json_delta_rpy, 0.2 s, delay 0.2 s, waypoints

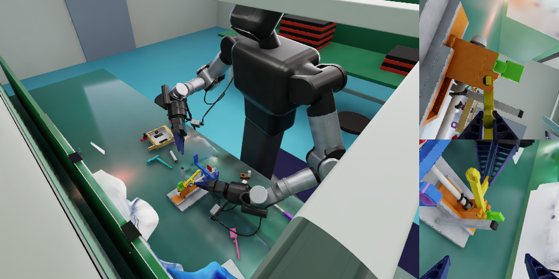R 378 -76 169, 24 81 -53, 37 43 82, 69. L 384 70 91, 62 -76 -21, 37 5 93, 11. Camera 644 618 871, -39 -65 -65, -86 51 0

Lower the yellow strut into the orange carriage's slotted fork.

{"right": {"position": {"x": -0.2, "y": -0.1, "z": -0.2}, "rotation": {"roll": 0.0, "pitch": -0.4, "yaw": 0.6}, "grip": 0.68}, "left": {"position": {"x": -1.1, "y": 0.9, "z": -6.2}, "rotation": {"roll": 0.7, "pitch": -8.5, "yaw": 0.4}, "grip": 0.00}}
